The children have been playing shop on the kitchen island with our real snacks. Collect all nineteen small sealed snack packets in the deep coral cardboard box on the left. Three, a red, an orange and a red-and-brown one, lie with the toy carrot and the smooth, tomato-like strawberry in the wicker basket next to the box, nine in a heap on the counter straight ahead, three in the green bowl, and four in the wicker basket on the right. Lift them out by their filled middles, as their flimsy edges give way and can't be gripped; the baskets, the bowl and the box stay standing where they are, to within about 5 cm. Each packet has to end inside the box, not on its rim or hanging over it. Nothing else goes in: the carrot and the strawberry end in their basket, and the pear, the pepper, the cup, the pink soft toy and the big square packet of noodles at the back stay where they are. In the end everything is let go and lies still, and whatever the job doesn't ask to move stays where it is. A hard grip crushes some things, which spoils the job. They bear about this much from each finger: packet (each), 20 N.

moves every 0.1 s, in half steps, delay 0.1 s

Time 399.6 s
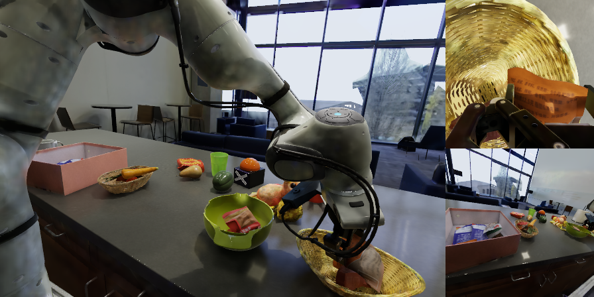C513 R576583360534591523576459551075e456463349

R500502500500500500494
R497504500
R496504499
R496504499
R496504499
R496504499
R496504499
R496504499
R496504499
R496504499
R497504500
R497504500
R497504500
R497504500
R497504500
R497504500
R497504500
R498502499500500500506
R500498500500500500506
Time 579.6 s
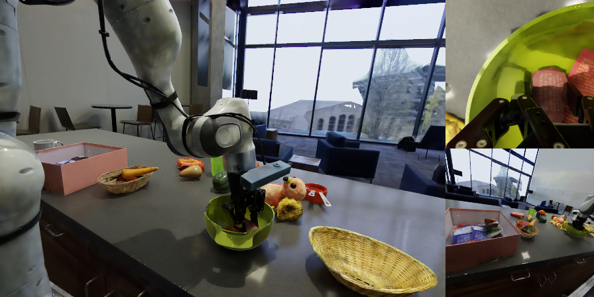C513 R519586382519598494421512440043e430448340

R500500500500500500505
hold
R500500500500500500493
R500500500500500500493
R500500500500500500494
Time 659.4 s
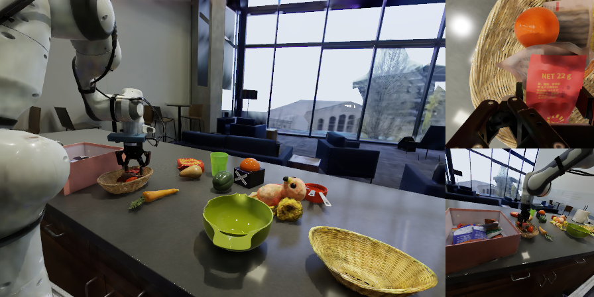C513 R406583468501600491400500496058e412458371

R497500503
R497500503
R497500503
R497500503
R499500504
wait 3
R500500500501500498505
R500500500501500498505
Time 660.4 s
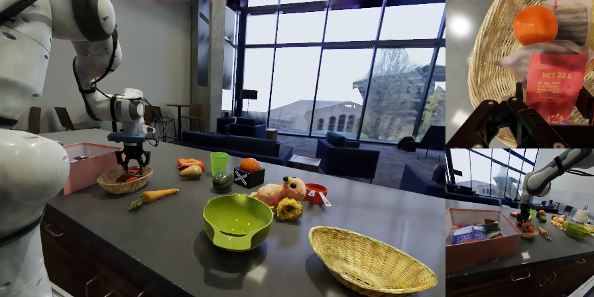C513 R405583469500600491400500496059e412458372

R500500500501500498505
hold
R501500498501502498494
R501500498501502498494
R501500498501502498495
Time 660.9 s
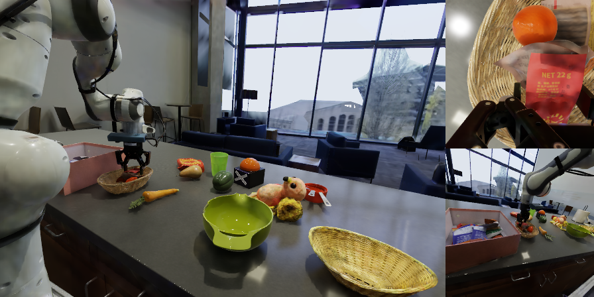C513 R405583469500600491400500496057e412458372

hold
hold
hold
R501500498501500498505
R501500498501500498505
R501500498501500498505
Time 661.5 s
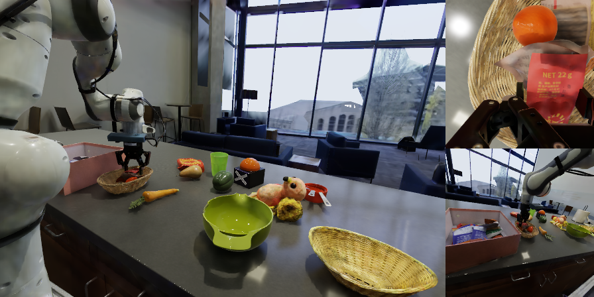C513 R405583469500600491400500497061e412458372

hold
R501500498500500500494
R501500498500500500494
R501500498500500500495
hold
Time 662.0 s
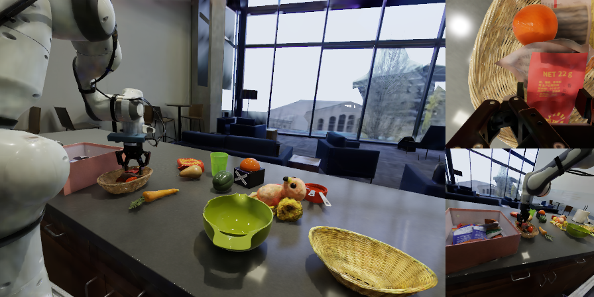C513 R405583469500600491400500497056e412458372

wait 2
R501500498500500500506
R501500498500500500506
R501500498500500500505
hold
R503498500500500500493
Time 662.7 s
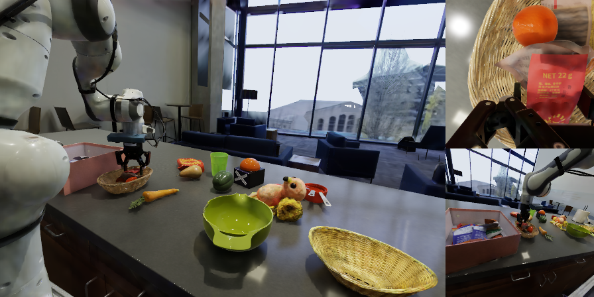C513 R405583469500600491400500497062e412458372

R502498501500500500493
R500498500500500500494
hold
hold
hold
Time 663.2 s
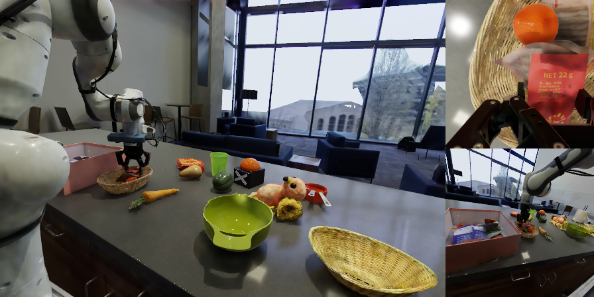C513 R405583469500600491400500497055e412458371

R501500498500500500506
R503500497500500500506
R503500497500498500505
hold
R500500497500498500493
R501500498500498500493
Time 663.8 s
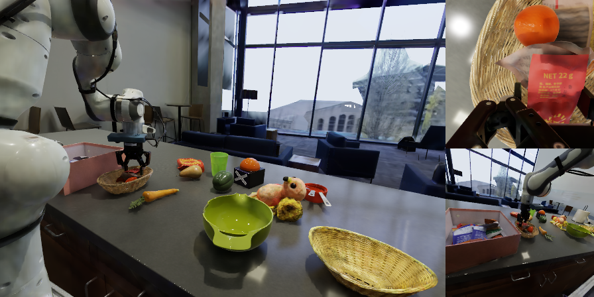C513 R406583469500600491400500497060e412458371

R500500500500498500495
hold
hold
hold
R501500498500498500506
R500500497500498500506
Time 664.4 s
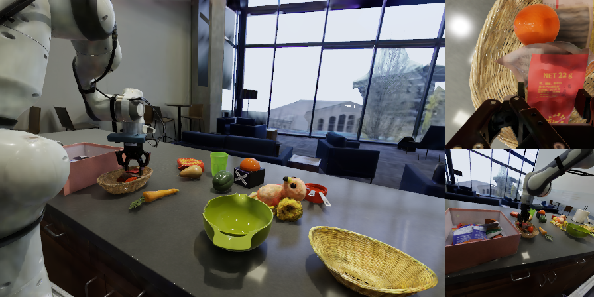C513 R406583469500600491400500497056e412458371

R500498497500500500505
hold
R500498500500500500493
R500498500500500500493
R500498500500500500495
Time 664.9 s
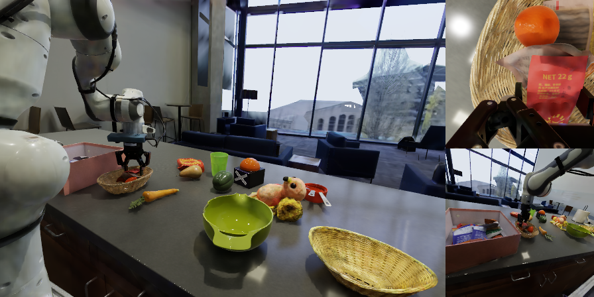C513 R406583468500600491400500497055e412457371

hold
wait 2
R500500500500500500506
R500500500500500500506
R500500500500500500505
hold
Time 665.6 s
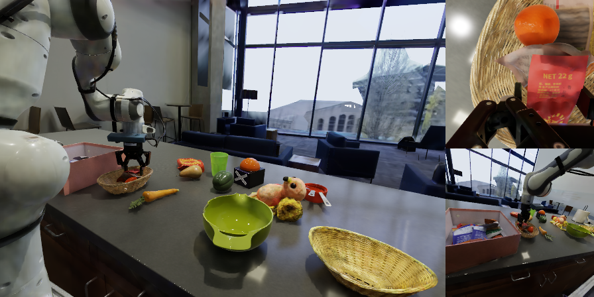C513 R406583468500600491400500497061e412457371

R500500500500500500493
R500500500500500500493
R500500500500500500495
hold
hold
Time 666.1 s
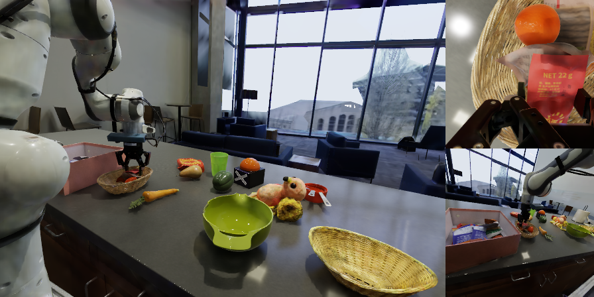C513 R406583468500600491400500497055e412457371

hold
R500500500500500500506
R498500499500500500506
R498500499500500500505
hold
R498498499500500500493
R498498499500500500493
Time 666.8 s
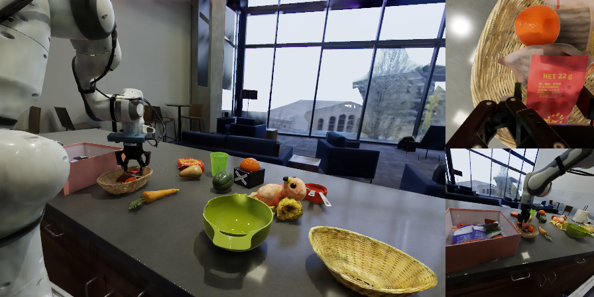C513 R406583468500600491400500497060e412457371

R498498499500500500495
hold
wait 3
R498500499500500500506
R498500499500500500506
R498500499500500500505
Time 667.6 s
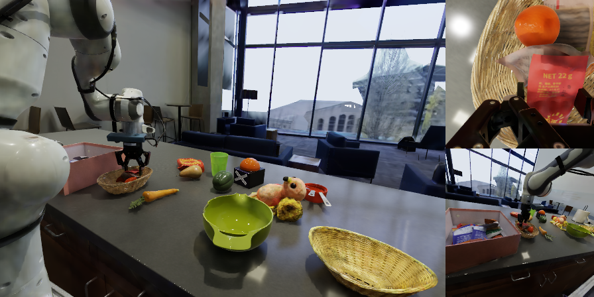C513 R405583468500600491400500497061e412457371

hold
R500500500500500500493
R500500500500500500493
R500500500500500500495
hold
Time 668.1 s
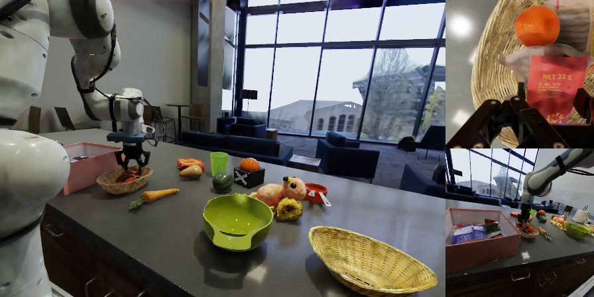C513 R405582468500600491400500496055e412457370

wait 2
R500502500500500500506
R500502500500500500506
R500500500500500500505
hold
R500500500500500500493
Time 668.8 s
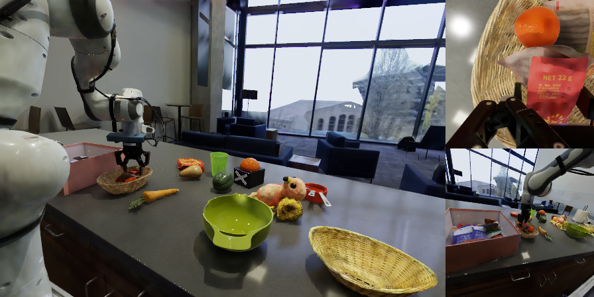C513 R405583468500600491400500496061e412457370

R500500500500500500493
R500500500500500500495
hold
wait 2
R500500500500500500506
R500500500500500500506
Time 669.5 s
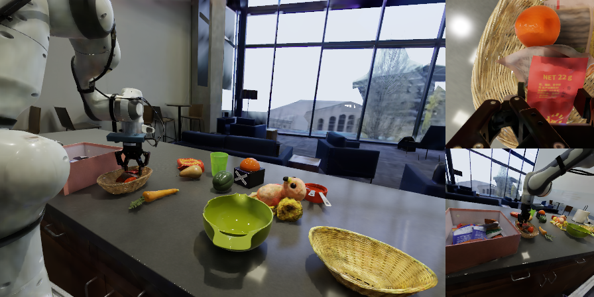C513 R405583468500600491400500496056e412457370

R500500500500500500505
hold
R500500500500500500493
R500500500500500500493
R500500500500500500495
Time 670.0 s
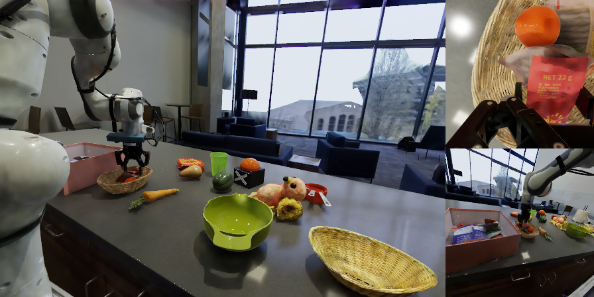C513 R405583468500600491400500496055e412457370

hold
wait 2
R500500500500502500506
R500500500500502500506
R500500500500500500505
R500500503
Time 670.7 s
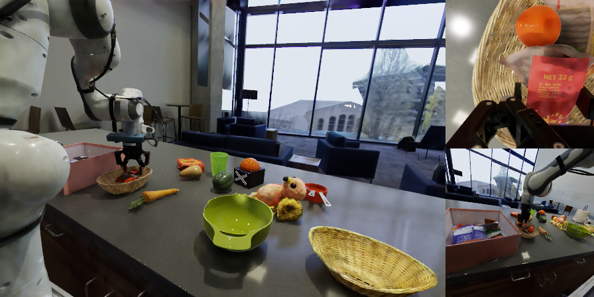C513 R405583467500600491400500496061e412457370

R500500503500502500493
R500500503500502500493
R499500502500500500495
R500502500
R500502500
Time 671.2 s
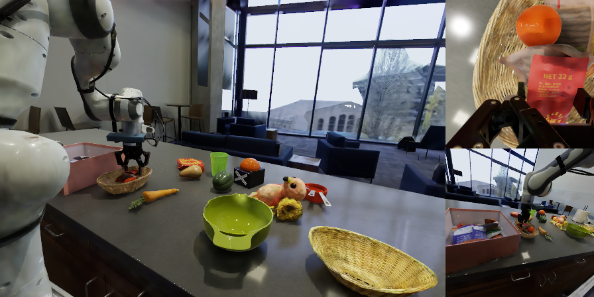C513 R405583468500600491400500496055e412457370

R500502500
R500500500500500500506
R501500498500500500506
R501500498500500500505
hold
R501500498500500500493
R501500498500500500493
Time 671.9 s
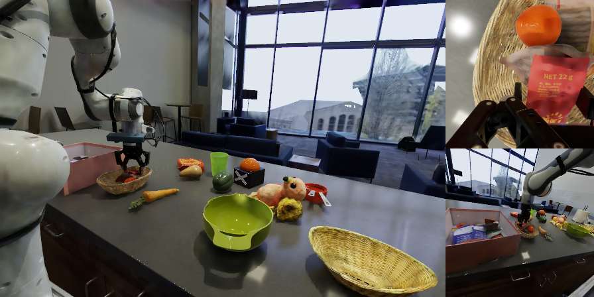C513 R405583468500600491400500496060e412457370

R501500498500500500495
hold
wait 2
R501500498500500500506
R503500497500500500506
R503500497500500500505
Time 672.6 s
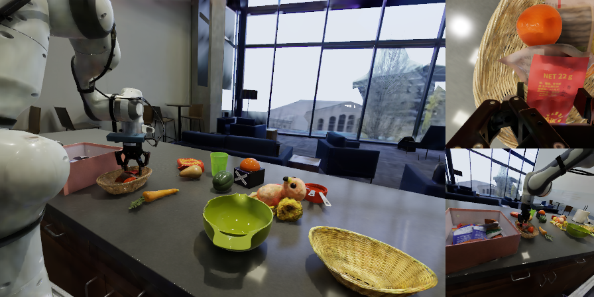C513 R405583467500600491400500496061e412457370

hold
R503496500502500501493
R500496500502500501493
R500498500502500501495
hold
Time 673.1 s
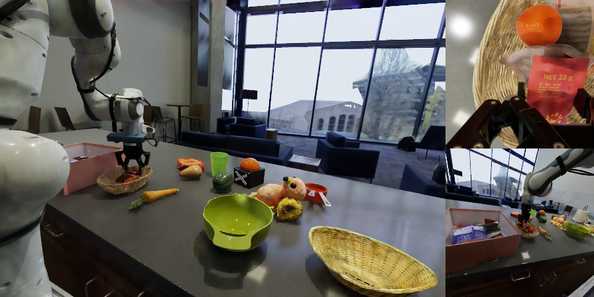C513 R406582467500600491400500497055e412457370

hold
hold
hold
R498500499500500500506
R498498499500500500506
R497500500500500500505
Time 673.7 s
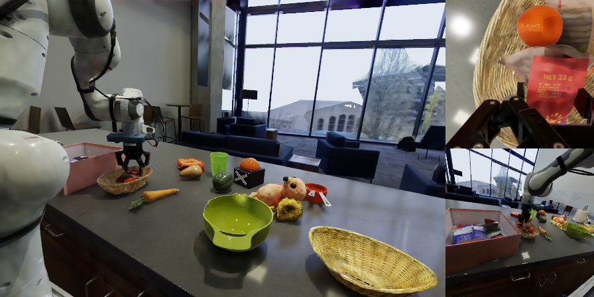C513 R406583467500600491400500497061e412457370

hold
R499498502500500500493
R499498502500500500493
R499498502500500500495
hold
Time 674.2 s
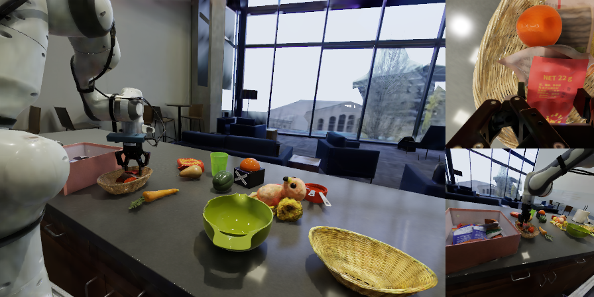C513 R406582467500600491400500497055e412457370

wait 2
R499502502500500500506
R499502502500500500506
R500502500500500500505
R500500500
R500502500500500500493
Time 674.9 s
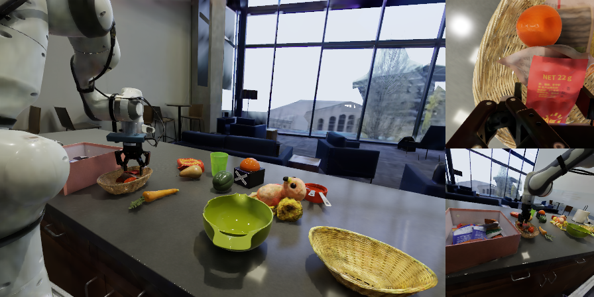C513 R406582467500600491400500497061e412457370

R500502500500500500493
R500502500500500500495
hold
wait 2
R500500500500500500506
R499500502500500500506
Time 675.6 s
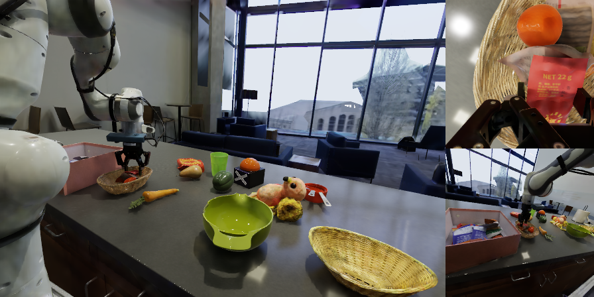C513 R406582467500600491400500497056e412457370

R499500502500500500505
R499502502
R499500502500500500493
R499500502500500500493
R499500502500500500495
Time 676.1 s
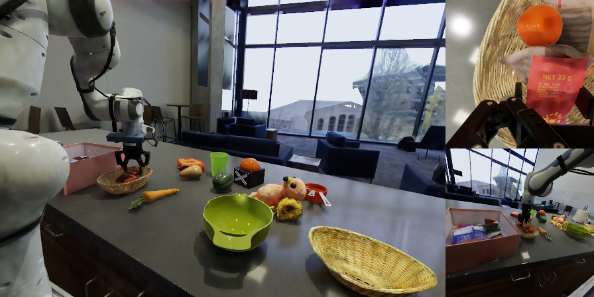C513 R406582467500600491400500497054e412457370

hold
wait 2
R500500500500500500506
R500500500500500500506
R500500500500500500505
hold
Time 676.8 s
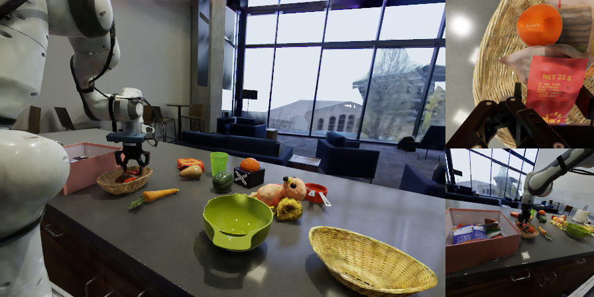C513 R405582467500600491400500497061e412457370

R502500501500500500493
R502502501500500500493
R502502501500500500495
hold
hold
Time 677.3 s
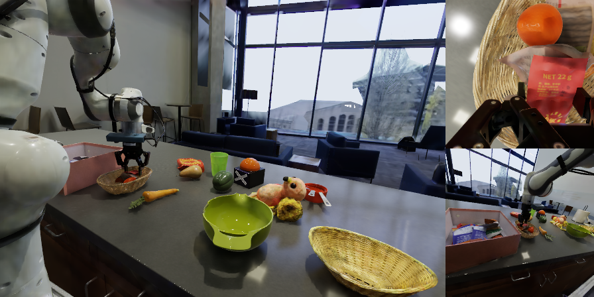C513 R405582467500600491400500497055e412457370

hold
R502500501500500500506
R502500501500500500506
R502500501500500500505
hold
R500500500500500500493
R500500500500500500493
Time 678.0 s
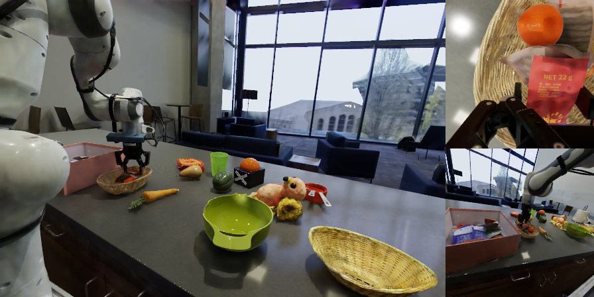C513 R406583467500600491400500497060e412457370

R499500502500500500495
hold
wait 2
R500500500500500500506
R500500500500500500506
R500500500500500500505
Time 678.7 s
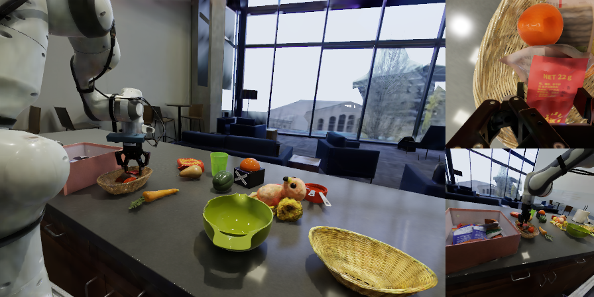C513 R406583467500600491400500497061e412457370

hold
R500500500500500500493
R500500500500500500493
R500500500500500500495
hold
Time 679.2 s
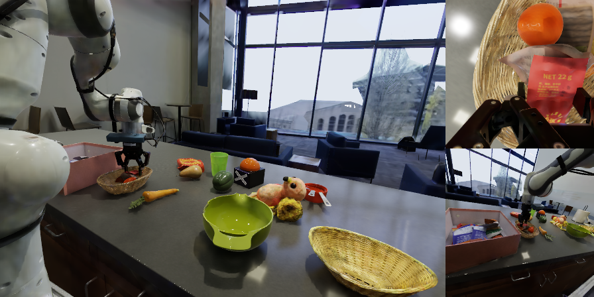C513 R406583467500600491400500497055e412457370

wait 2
R500500500500500500506
R500500500500500500506
R500500500500500500505
hold
R500500500500500500493
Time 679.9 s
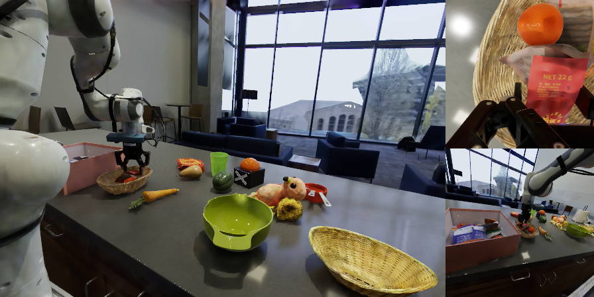C513 R406583467500600491400500497061e412457370

R500498500500500500493
R500498500500500500495
hold
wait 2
R500500500500500500506
R500500500500500500506
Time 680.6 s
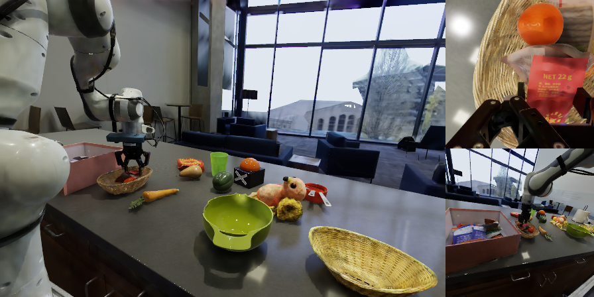C513 R406583467500600491400500497056e412457370

R500500500500500500505
hold
R500500500500500500493
R500500500500500500493
R500500500500500500495
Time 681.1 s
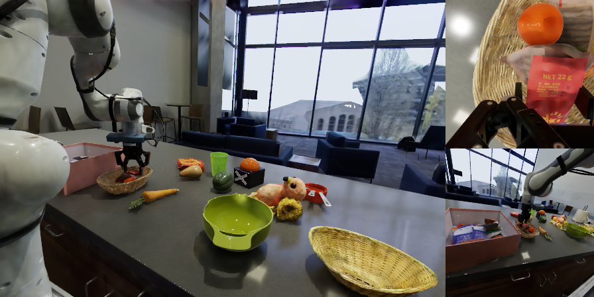C513 R406583467500600491400500497055e412457370

hold
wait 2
R500500500500500500506
R500500500500500500506
R500500500500500500505
hold
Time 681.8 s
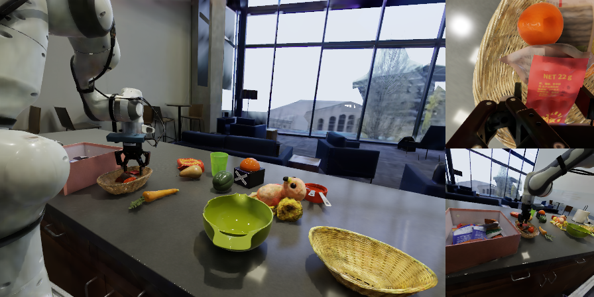C513 R406583467500600491400500497061e412457370

R500500500500500500493
R500500500500500500493
R500500500500500500495
hold
hold
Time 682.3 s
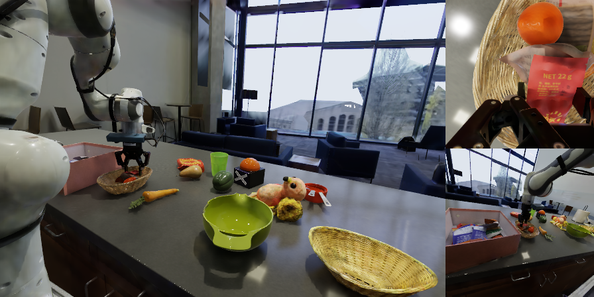C513 R406583467500600491400500497055e412457370

hold
R500500500500500500506
R500500500500500500506
R500500500500500500505
hold
R500500500500500500493
R500500500500500500493
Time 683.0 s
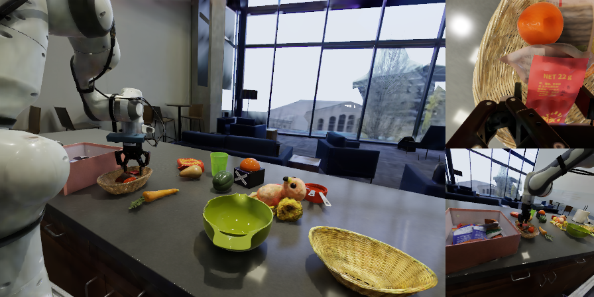C513 R406583467500600491400500497060e412457370

R500500500500500500495
hold
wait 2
R500500500500500500506
R500500500500500500506
R500500500500500500505
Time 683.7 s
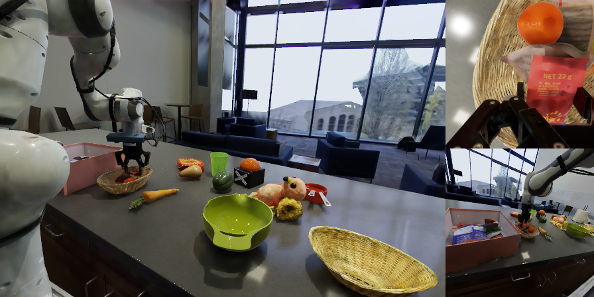C513 R406583467500600491400500497061e412457370

hold
R500500500500500500493
R500500500500500500493
R500500500500500500495
hold
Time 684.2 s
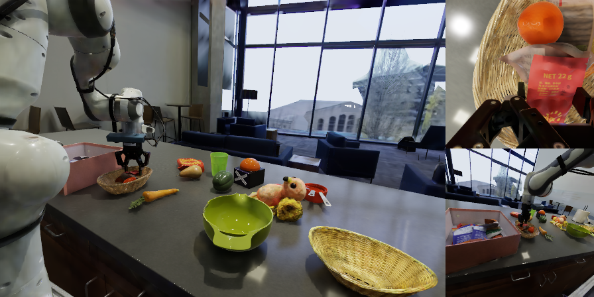C513 R406583467500600491400500497055e412457370

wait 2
R500500500500500500506
R500500500500500500506
R500500500500500500505
hold
R500500500500500500493
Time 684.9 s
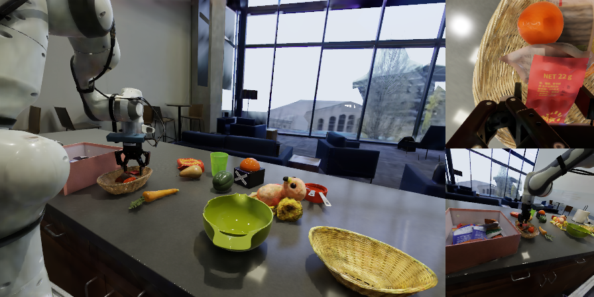C513 R406583467500600491400500497061e412457370

R500500500500500500493
R500500500500500500495
hold
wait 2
R500500500500500500506
R500500500500500500506
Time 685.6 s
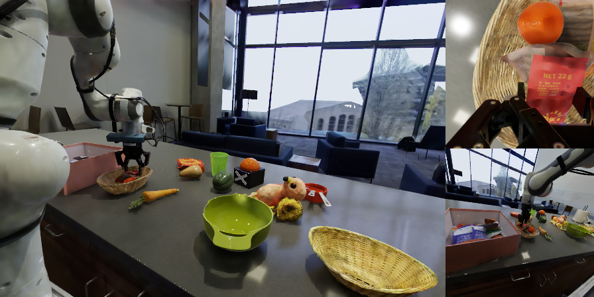C513 R406582467500600491400500497056e412457370

R500500500500500500505
hold
R500500500500500500493
R500500500500500500493
R500500500500500500495
